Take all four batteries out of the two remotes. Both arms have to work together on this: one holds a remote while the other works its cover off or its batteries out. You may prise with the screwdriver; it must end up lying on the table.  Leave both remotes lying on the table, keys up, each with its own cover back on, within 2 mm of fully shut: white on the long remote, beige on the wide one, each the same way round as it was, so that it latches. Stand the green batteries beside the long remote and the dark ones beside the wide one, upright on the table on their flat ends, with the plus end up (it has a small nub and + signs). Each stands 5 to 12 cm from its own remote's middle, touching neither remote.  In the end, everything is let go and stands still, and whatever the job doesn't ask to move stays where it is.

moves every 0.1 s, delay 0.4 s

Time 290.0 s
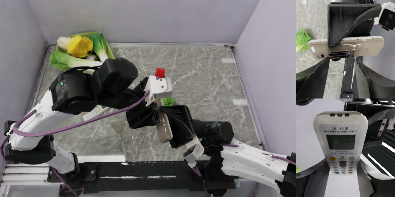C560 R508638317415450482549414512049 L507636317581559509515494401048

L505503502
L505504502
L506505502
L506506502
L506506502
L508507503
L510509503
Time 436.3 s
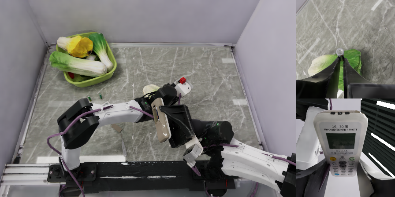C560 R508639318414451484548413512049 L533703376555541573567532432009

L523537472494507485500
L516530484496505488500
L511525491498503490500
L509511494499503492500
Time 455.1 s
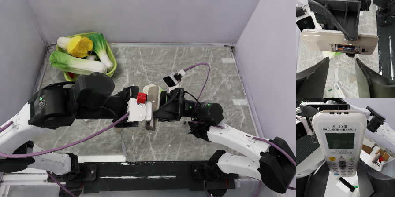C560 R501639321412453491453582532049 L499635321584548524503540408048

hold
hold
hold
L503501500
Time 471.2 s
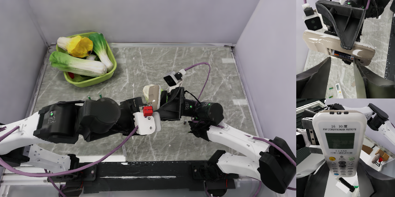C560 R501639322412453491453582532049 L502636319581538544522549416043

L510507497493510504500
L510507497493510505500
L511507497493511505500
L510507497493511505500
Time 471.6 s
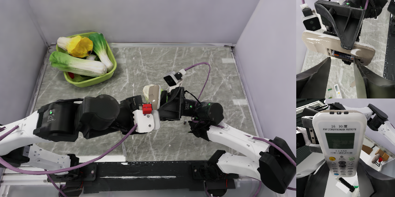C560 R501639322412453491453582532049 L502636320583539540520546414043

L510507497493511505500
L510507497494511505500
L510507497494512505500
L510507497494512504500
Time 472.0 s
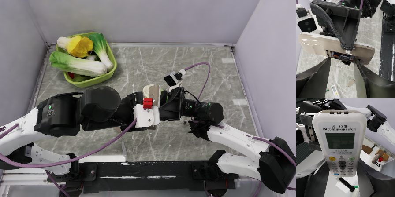C560 R501639322412453491453582532049 L503636320584543533514541410043

L510508497494512504500
L510507496495510504500
L509507496497508503500
R500498501 L509507497499506503500
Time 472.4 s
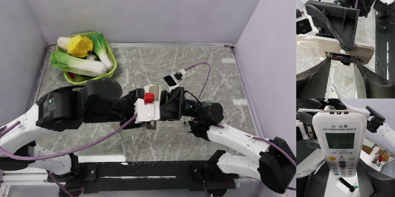C560 R501639322412453491453582532049 L503636320584547525508536407043

R500498502 L508506498500505502500
R500498502 L508506499500505502500
R500498502 L508506499500505502500
R500498502 L508506499500505502500
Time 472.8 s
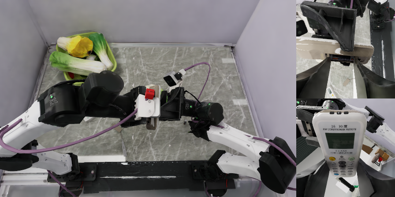C560 R501639321412453491453582532049 L503637320585550519503531405043

R500498502 L508506499500504502500
R500498502 L508506499500504502500
R500498503 L508506499500504502500
R500497502 L508506499500504502500
R500498502 L508506499500504502500
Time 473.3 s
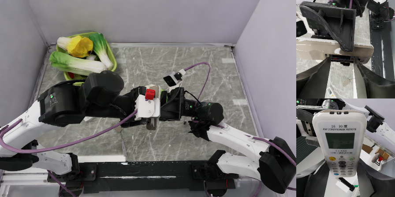C560 R501639321412453490453582532049 L503637320585550518502531405043

R500498502 L508506499500504502500
R500498503 L509507499499505502500
R500498502 L509508499499505502500
R500498503 L510509499499506502500
R500497503 L511509498499506503500
R500497503 L511509498499506503500
R500497503 L511509499499505503500
R500497503 L511509499499505502500
R500497503 L511509499499505502500
R500497503 L511509499499505502500
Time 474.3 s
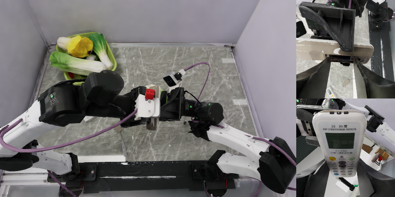C560 R501639321412453490453582532049 L504637320585550517501531405043

R500497503 L511509499499505502500
R500497503 L511509499500505502500
R500497503 L511509499500505502500
R500497503 L511509499500505502500
R500497503 L511509499500505502500
R500497503 L511509499500505502500
R500497503 L511509499500505502500
R500497503 L511509499500505502500
R500497503 L510509498500505502494
R500497503 L510510497500505502494
R500497503 L510510495500504502495
R500497503 L509511494500504502500
R500497504499502502490 L509511493500504502500
R500497504498502502490 L509511492500504502500
R500496504498502502490 L509511492500504502500
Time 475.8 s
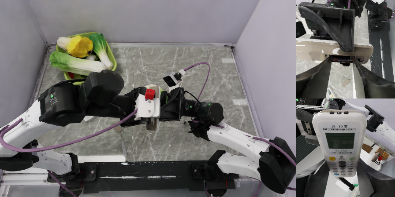C560 R501639321412454490453582532049 L504637319585550517501530405040

R500496504498502502490 L509511493499504503500
R500496505498503502490 L509511493499504503500
R500496505497503502490 L509511493499504503500
R500496505497503502490 L509511493499504503500
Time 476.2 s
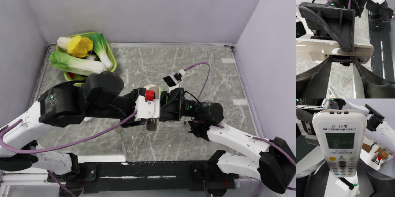C560 R501639321412454489453582533049 L504637319585550518501531405040

R500496505497503502490 L509511494498504503500
R500496506497503502490 L509511494498504503500
R500496506497503502490 L508511494498504503500
R500496506497503502490 L508511494498504503500
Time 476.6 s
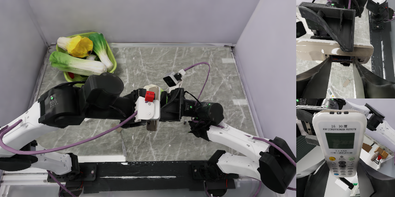C560 R502639321412454489453582533049 L504637319585549518502532405040

R500496506497503502490 L509511494498504503500
R500496506497503502490 L509511494498504503500
R500496506497503502490 L509511494498504503500
R500496506497503502490 L509511494498504503500
R500496506497503502490 L508511493499502502500
R500496506497503502490 L507510493501500501500
R500496506497503502490 L506510493502498500500
R500495506497503502490 L506510494502497500500
R500495507496504503490 L505509495502497499500
R500494508496504503490 L504508495502496499500
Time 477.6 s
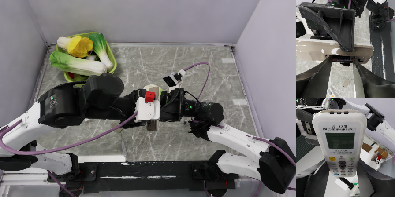C560 R502639320412454488453582533049 L504637319585549519502532405040

R500494509496504503490 L504508495503496499500
R500494509496504503490 L504508496503495499500
R500494509496504503490 L504508496502497500500
R500494509495505503490 L504508497
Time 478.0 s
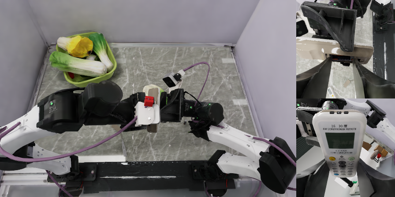C560 R502640320412455487453582534049 L504638318585546525508535407040

R500494510495505503490 L504508497
R500494510495505503490 L505508497
R500494510495505503490 L505508497499501502500
R500494510495505503490 L504508497499501502500
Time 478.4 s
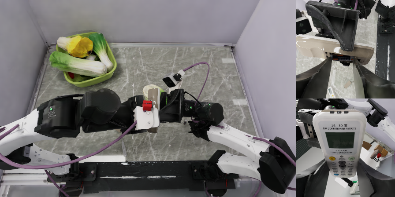C560 R502640319412455486453582534049 L503638318585543531514539409040

R500494510495505503490 L504508497499501502500
R500494509495505503490 L504508497499502502500
R500494509496504503490 L505508497499502502500
R500494509496504503490 L505508497499502502500
R500494509496504503490 L505509496499502503500
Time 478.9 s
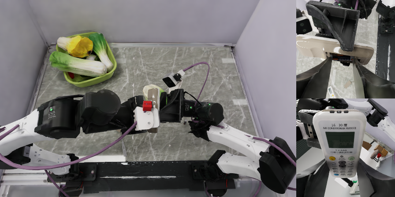C560 R502640320412455486453582534049 L503638318585543532515539409040

R500494509496504503490 L505509496499502502500
R500494508496504503490 L505509496499502503500
R500494508496504503490 L505509496499502503500
R500495508496504503490 L505509496499502503500
R500495508496504503490 L505509496498502503500
R500495508497504503490 L505509496498503503500
R500495507497504503490 L505509496498503503500
R500495507497504503490 L505509495498503503500
R500495507497504503490 L505509495498503503500
R500495507496504502490 L505509495498503503500
R500495507496504502490 L505509495498503503500
R500495507497504502490 L505509495498503503500
R500495508497504503490 L504509495499503503500
R500495507497503503490 L504509495499503503500
R500495507497503503490 L504509496499503503500
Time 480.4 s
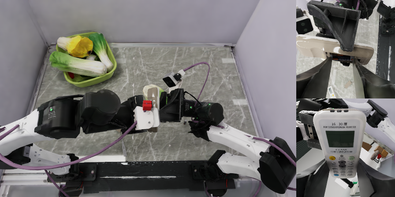C560 R502640320412455487453582533049 L503637318585542533515539409040

R500495507497503503490 L503509495500500502500
R500495507497503503490 L501508494501498501500
R500495507497503503490 L501508494502496500500
R500496507498503502490 L500509495503495500500
R500496506498503503490 L500509496502494500500
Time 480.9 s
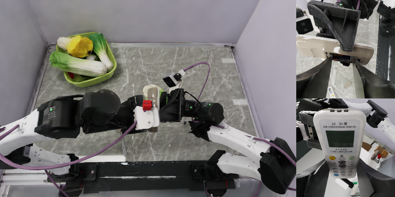C560 R502640320412455488453582533049 L503637318585542533516539409040

R500496506498503502490 L500509496502494500500
R500496506499503502490 L500510496500496501500
R500497504499502502490 L501510494
R500498503 L501511493498501503500
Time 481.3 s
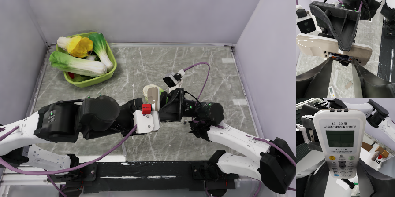C560 R501639320412454489453582532049 L503637317584538540522543412036

L502512492497503503500
L502513490497504504500
L503514489496505504500
L503515489496505505500
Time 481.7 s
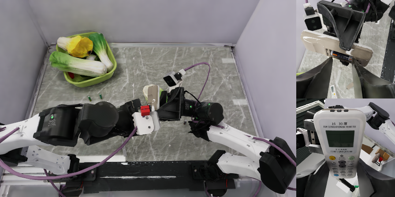C560 R501639322412453491453582532049 L502636318582534546529545415036

L503515489496505504500
L502514490497505505500
L502514490497505505500
L503514490497505505500
L503514490497505505500
L503514490497505505500
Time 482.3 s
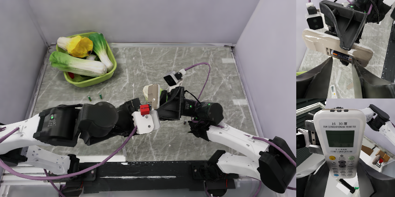C560 R501638322413452492452582532049 L502635319582533547530545416036

L500512492497505505500
L498510494497505505500
L496508496497505505500
L494506498497505505500
L492504500497505505500
L490501501497505505500
R501500498 L491501502497508506512
R501500498 L492501502498511506512
R501500498 L494502501498514507509
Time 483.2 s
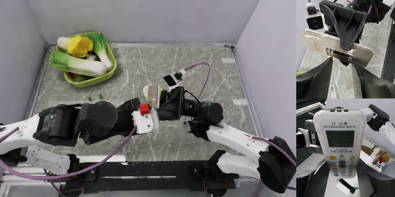C560 R501638322413452492452582531049 L502636319582534546530544415036

R501500498 L495503499499516508500
R501500498 L494502500500516508500
R501500498 L493501500501516508500
R500500497 L493502500502512507500
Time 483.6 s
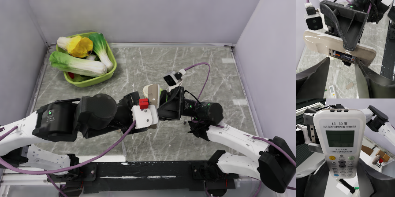C560 R501639322413452492452582531049 L502635320583536542526541413047

R500500497 L492502500502508506500
R500500497 L491502500503505505500
R501500498 L490502500502503505500
R501500498 L490502500502503504500
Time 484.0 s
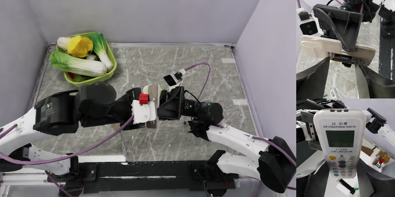C560 R501638323413452493452582531049 L503635321587540528512539409047

R501500498 L490502500502502504500
R500500497 L490502500502502504500
R500500497 L490502500501500504500
R500500497 L491502501501499503500
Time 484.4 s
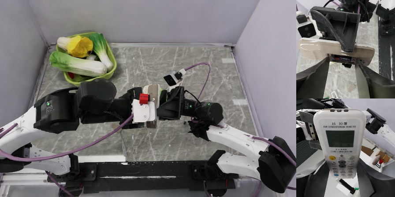C560 R501638323413452493452582531049 L503635321588540526509540409047

R501501498 L493500503
R501501498 L496496506502497499500
R501501498 L498493506503497498500
R500501497 L499492506503497497500
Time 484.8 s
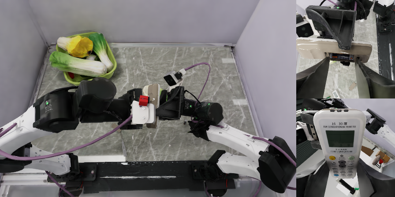C560 R501638323413452493452582531049 L502637319587544522503539408048

R500501497 L499492506502497497500
R500501498 L499492504502497497500
R500501498 L500492503501498497500
R500502499 L500492502501499497500
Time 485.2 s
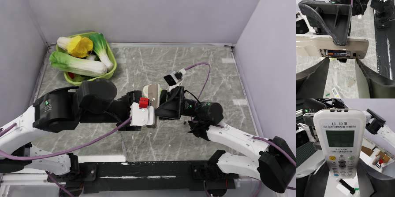C560 R501638323413452493452582532049 L501638319586546522502539408048

R500501499 L501493500501500497500
R500502499 L501495500
R500502499 L501497500
hold
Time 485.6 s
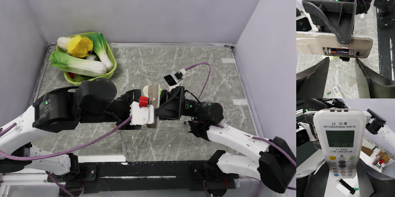C560 R501638322413452493452582532049 L501637320585546525504541409048

hold
hold
hold
hold
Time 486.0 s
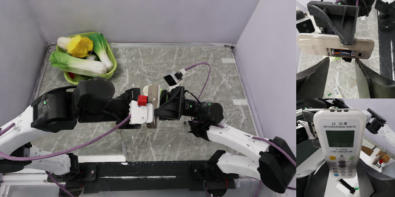C560 R501638322413452492452582532049 L501636321586544525506541409048

L502503500
L504504501
L504505501
L504506501
L504507501
L504509501
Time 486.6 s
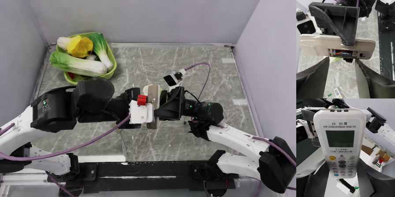C560 R501638322413452492452582532049 L501635321587543525506541409048

L504509501
L504510500
L503510500
L503511501499500503500
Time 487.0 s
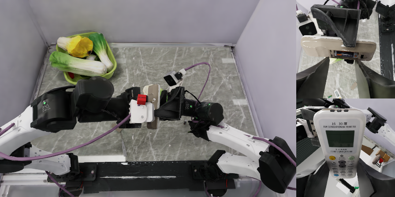C560 R501638322413452492452582532049 L502634321587541525506542409048

L503511500499500503500
L503510500
L502507500
L502503500
L502502500
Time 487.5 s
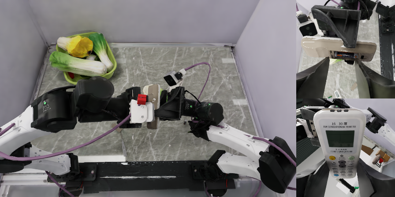C560 R501638322413452492452582532049 L502635321587541525506542409048

L501502500
L501502500
L501502500
L501502500
L501502500
L501502500
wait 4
L502502500
L503502500
L505503500
L506503501
L507504501
L508505502
L510506501
R500498499 L512507501
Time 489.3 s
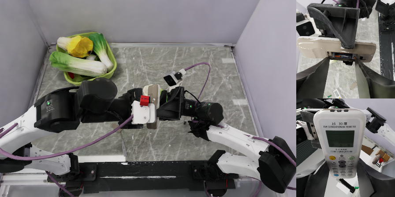C560 R501638322413452492452582532049 L503636321587543525506542409048

R500497499 L513507501
R500497499 L514507500
R500497499 L512505500
R500497499 L512504500
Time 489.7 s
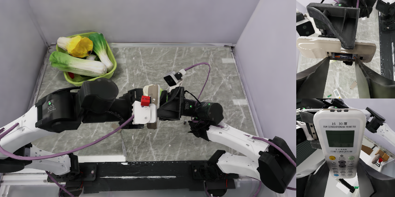C560 R501639322412453492453582532049 L503637321586543526506542409048

R500497499 L512504500
R500497499 L512504500
R500497499 L511504500
R500497499 L512504500
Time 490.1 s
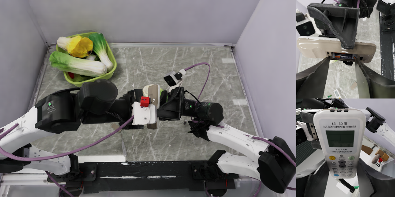C560 R501639322412453492453582532049 L503637321587543526507542410048

R500497499 L511504500
R500497499 L512504500
R500497499 L511504500
R500497499 L511504500
R500497499 L512504500
R500497499 L512504500
R500497499 L511504500
R500497499 L512505499498502499495
R500497499 L513506499498502500495
R500497499 L513507498497503500500
R500497499 L514507498497504501500
R500497499 L514508498497505501500
R500497499 L515509497496506502500
R500497499 L516509496496507502500
